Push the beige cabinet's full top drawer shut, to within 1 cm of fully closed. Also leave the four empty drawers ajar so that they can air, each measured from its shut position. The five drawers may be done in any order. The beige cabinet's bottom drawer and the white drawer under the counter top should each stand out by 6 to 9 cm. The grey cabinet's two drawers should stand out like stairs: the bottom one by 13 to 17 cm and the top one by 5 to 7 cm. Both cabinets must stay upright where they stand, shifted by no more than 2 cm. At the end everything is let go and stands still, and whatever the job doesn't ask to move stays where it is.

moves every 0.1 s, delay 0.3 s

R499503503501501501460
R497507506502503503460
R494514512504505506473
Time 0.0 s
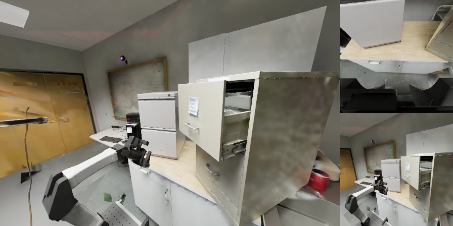C514 R446631410535567566586505450073

R491523517505507509494
R487535523506509513510
R485542527507512516500
R490535522505510513500
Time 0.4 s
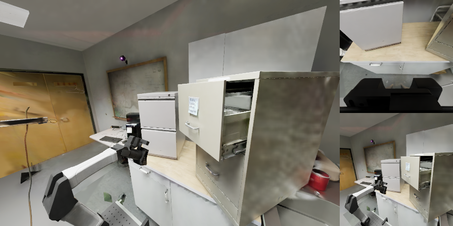C514 R445630412535565568585509448029

R490535524506512513500
R491534526508513513500
R491531523507511512500
R490536524506511514500
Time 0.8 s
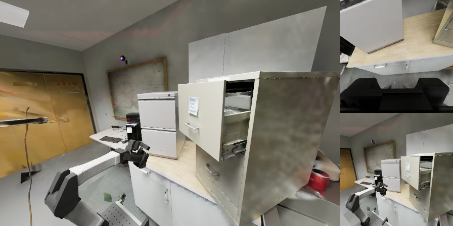C514 R441639418533565569578522442033

R489537526507513515500
R490533523507511513500
R488537523507511514500
R488537525508513515500
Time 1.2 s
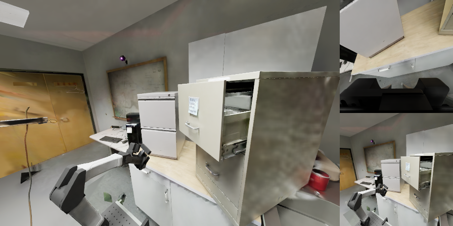C514 R438646426532563571569536437033

R490531522506511512500
R488535523506511514500
R488536524507512515500
R490532520506511513500
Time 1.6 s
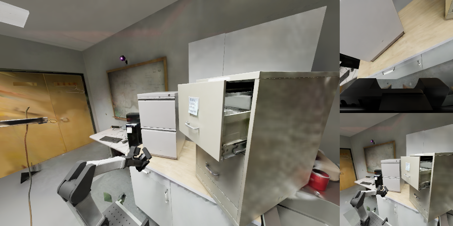C514 R434655433532561573557549434033

R488537521506511514500
R487537523507512515500
R489532519507510513500
R487536519506511515500
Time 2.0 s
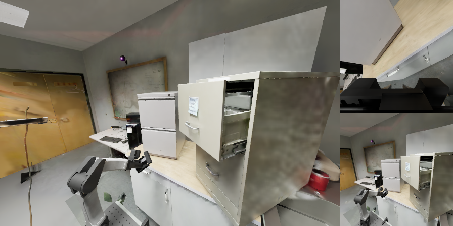C514 R431663441531560574544560433033

R487536521507512516500
R489531519506510513500
R487535520506510514500
R487534522507511515500
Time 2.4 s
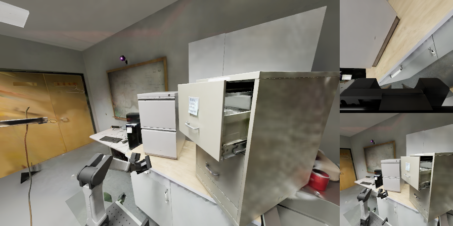C514 R427670447530559575531569434033

R490529519507510513500
R488532521507510515500
R489528526509511516500
R491521524508510513500
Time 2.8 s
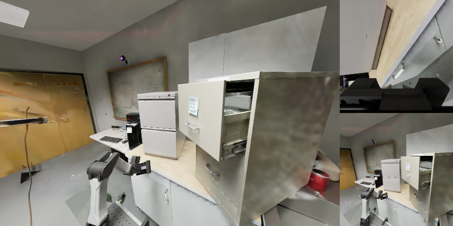C514 R423680455529558576513577437033

R489524525508510514500
R490522524508510514500
R492523524508510513500
R492524519505509512500
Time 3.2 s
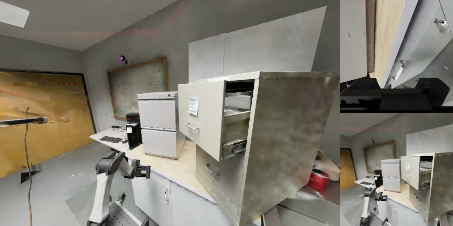C514 R420689461528557577496581441033

R493521515504507510500
R494518513503506509500
R495516510503505507500
R496516506501505506500
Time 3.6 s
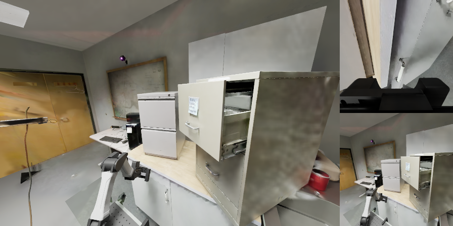C514 R417694469528555579482584448033

R496518504500504505500
R496519503500503504500
R496519503500503504500
R495520502499503504500
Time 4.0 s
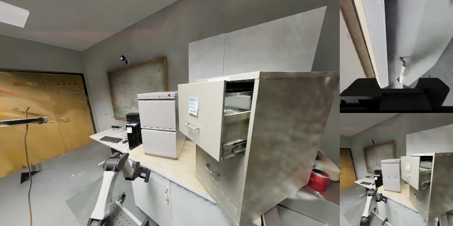C514 R416696473528553580474584453033

R495518501498502503500
R496516500498502502500
R497514498
R497515496
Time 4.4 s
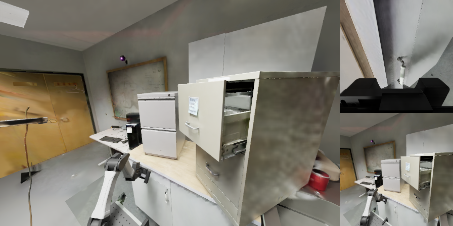C514 R416697475528553580470584455033

R497517495497500501500
R497517495497500501500
R497515495497500501500
R497509497
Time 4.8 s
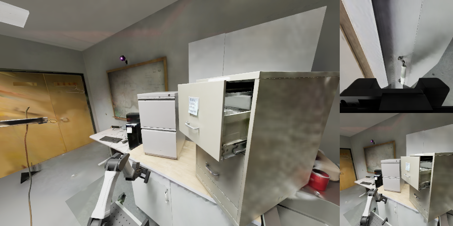C514 R416697476528552581468584457033

R498503499
hold
hold
hold
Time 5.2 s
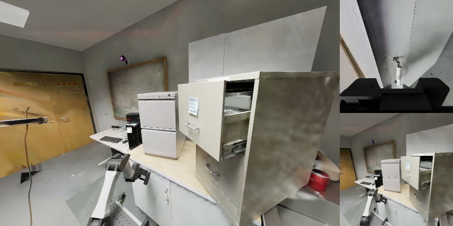C514 R415701475528554579468583455033

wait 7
R501505504
R502510508
R503514515
R504516519
R505513519500500499495
R506511517500500499495
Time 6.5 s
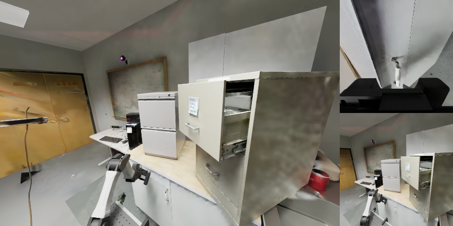C514 R415703476528554579468583454033

R505508511499500500487
R504507507499500500492
R503505502498500500475
R502503501499500500487
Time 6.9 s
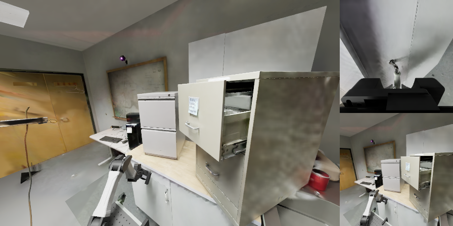C514 R415707483528553580468584456025

R501503500498499500490
R501503500498499500490
R501503500498500500490
R501503500
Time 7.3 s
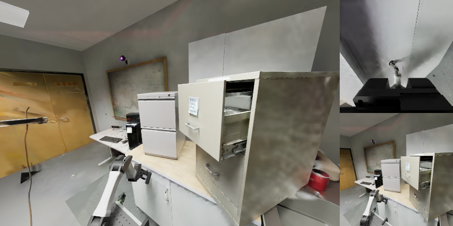C514 R416708484528553580468584456010

R501503500
R501503499
R500503498
R498503493
R496503489
R492504481
R487504473
R482504465496500500490
R479505461495500501490
R480504461495501501490
R481504463496501501490
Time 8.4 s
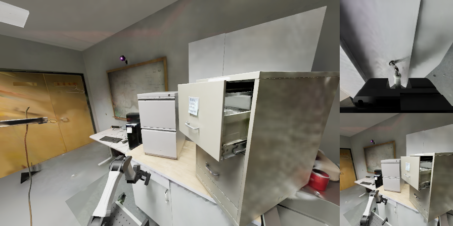C514 R414708481528551582469585458010

R485504469496501501490
R488504474496501501490
R493504482496501501490
R497504486495501501490
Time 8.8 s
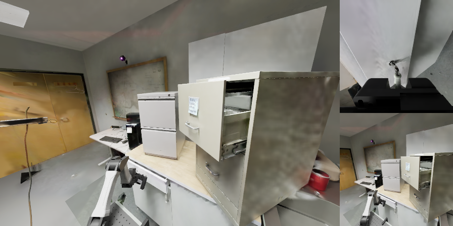C514 R407708471528551581469585458010

R498504489495501501524
R498504489495501501524
R499504489495501501522
R498499494
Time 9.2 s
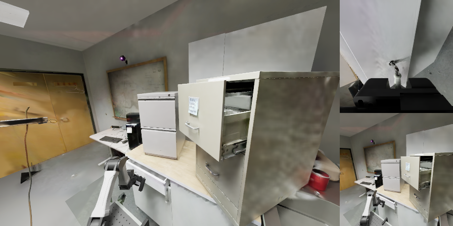C514 R405708468528550582469585458010

R498494499
R498495499
R498496500
R499497501
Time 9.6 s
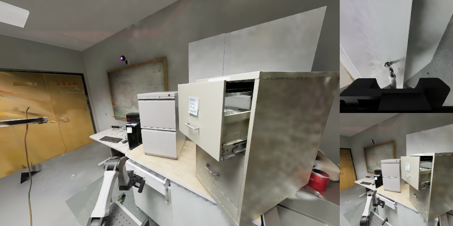C514 R406710466529554579468583455034

R500498502
R498495498
R497493495
R495488487
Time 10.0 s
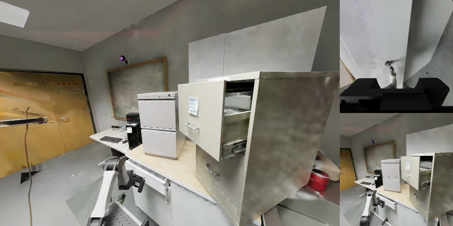C514 R405709465529555578468583454033

R493484483
R496471489505498498515
R500459500509496496515
R506443512514492493508
R509432518517489491500
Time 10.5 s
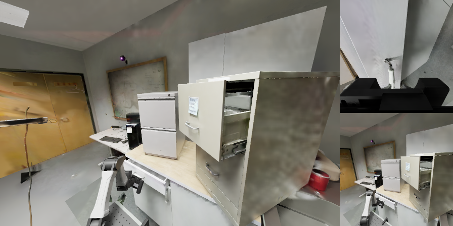C514 R403707459528557578468582452036

R513425523520487490500
R517423526521487489500
R518425528521486488500
R516424532521484488500
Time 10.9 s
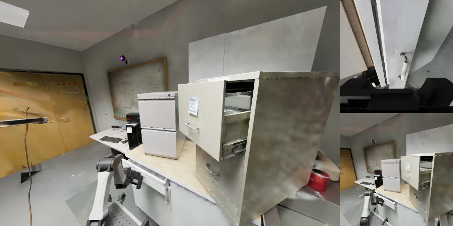C514 R403692461525547585476587458048

R516421534522484488500
R516418534523484488500
R515420532523485488500
R515423531522485488500
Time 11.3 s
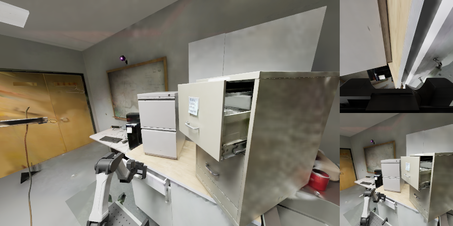C514 R410672469519530594488595472048

R515425529522486489500
R516427528521486489500
R517434528520487490500
R518444528518487491500
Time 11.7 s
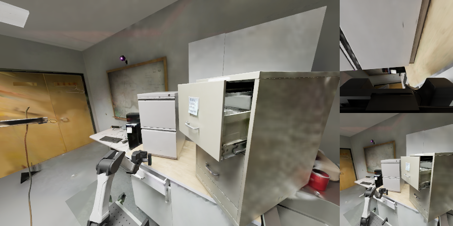C514 R416648480509507599499600493048

R518454529516488493500
R518459529515488494500
R517463526513489495500
R517465523512490497500
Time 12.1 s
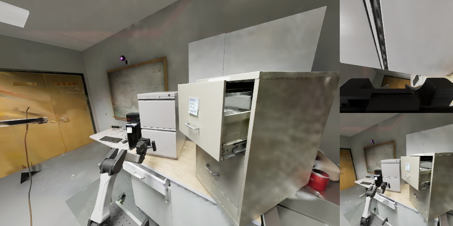C514 R422620489497481598508598519048

R515477518508492498500
R513487516506494499500
R510504512501496500500
R509515510498497501500
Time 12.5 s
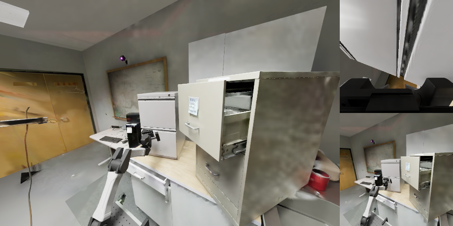C514 R426602497486463592512592538048

R508522508496498501500
R509521507497499501500
R509518506
R509516506
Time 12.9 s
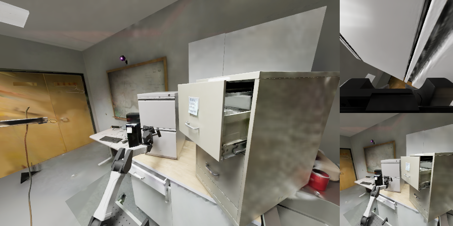C514 R427596499482459589511589543048

R508514505
R506508502
hold
R499494498
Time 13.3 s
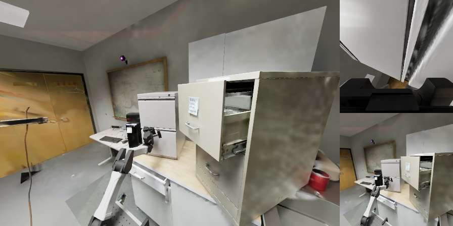C514 R428600501482461590510591541048

R497493498
R497493498
R498495498
R498495498
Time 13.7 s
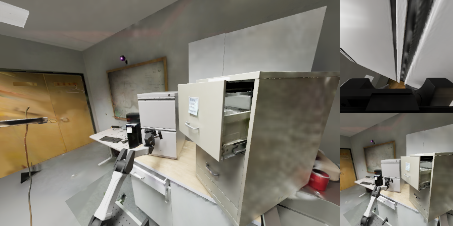C514 R430603501482462591509591540048

R499496499
R499496499
R499497499
R499497499
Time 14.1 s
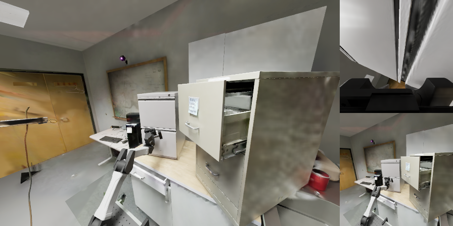C514 R430602501482462591510591540048

R500498499
R505496501501503501500
R509495502501505503500
R516493504502510505500
R523491505503513506500
R527490506503516507500
R530490505503517508500
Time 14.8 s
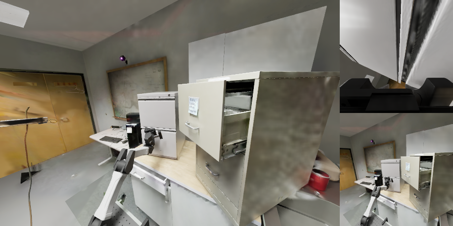C514 R431601501484461591510591541048

R531491504503518509500
R532492503503518509500
R525488503503514509500
R518485502503509510500
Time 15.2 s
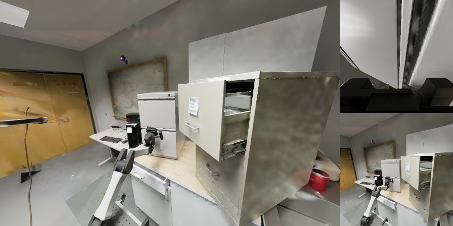C514 R437599503498458591510590542048

R511486502503506507500
R509491502502505506500
R507492502503506504495
R506493503504507503495
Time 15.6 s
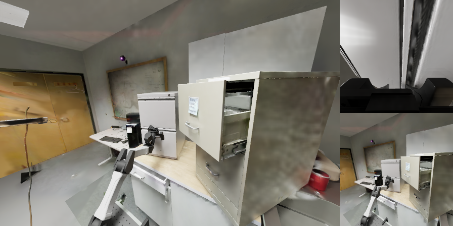C514 R443597503511456589510590543048

R505494503504507502490
R504493501505507501490
R503497500504506501495
R502495498505507500490
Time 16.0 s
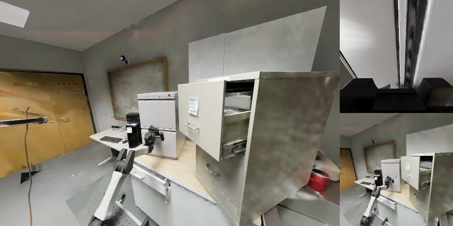C514 R444597505515457589507590542041

R501498496503506500490
R500501495502506501490
R499500493499506502490
R498500492496506502490
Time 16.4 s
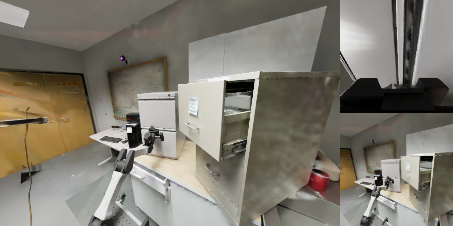C514 R445598505519457588509590542027

R498499491490506503491
R497497492486506504494
R497498493481506506495
R498500494479505507495
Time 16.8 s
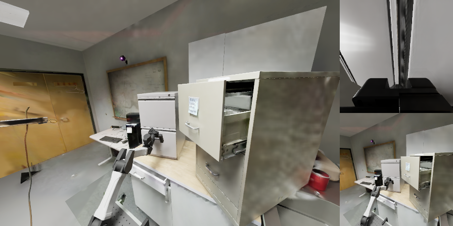C514 R445601505523459588509591540011

R498501495479503507505
R498502495478502507500
R499502497480501507500
R499502497481501506500
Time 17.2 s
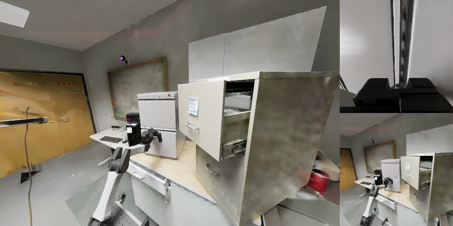C514 R445601504530474592507597525010

R499502499486501505500
R500502500491501503500
R500502502495501502500
R501501505497501501500
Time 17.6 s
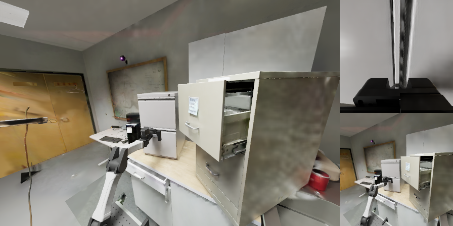C514 R445601503531492595502600508010

R501501506
R502501507
R502501508
R502501507
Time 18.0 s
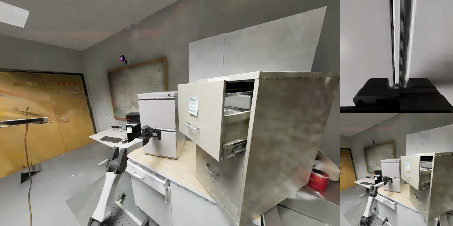C514 R445601503531498595500600502010

R502501506
R501501505
R501501505
R501501505
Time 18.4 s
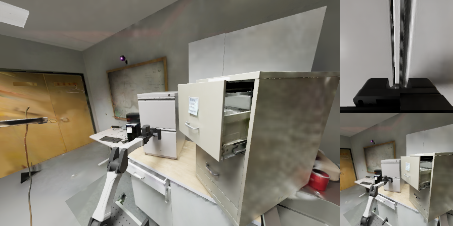C514 R445601504531499595499600501010

R501501505
R501501505
R501501504
R501501505
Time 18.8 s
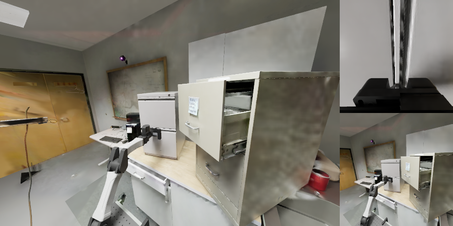C514 R445601504531500595499600501010

R501501505
R501501505
R501501505
R501501505
R501501505502501500514
R501501505
R501501504502501500496
R500494501502500499490
R499498500500500500495
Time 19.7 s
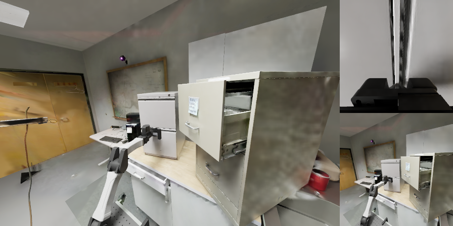C514 R445602505531500595499600500018

hold
hold
hold
hold
